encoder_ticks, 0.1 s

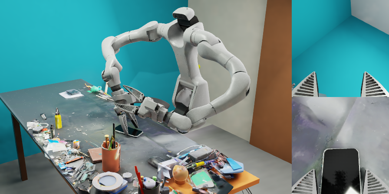R joints -1 -45 -95 -116 18 -37 55, 215 14 27, -17 36 -92, 90 43 0, 92. L joints 82 68 20 -100 -107 -1 -55, 357 156 301, 56 -77 31, -66 -18 73, 90. Base. Camera 1067 1443 830, -52 -78 -34, -83 55 0
2038,1534,972,732,2253,1633,2672,92,2980,2817,2281,906,826,2040,1418,90,0,0,2048

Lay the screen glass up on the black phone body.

2052,1524,979,716,2263,1624,2686,93,2980,2817,2281,906,826,2040,1418,91,0,0,2048
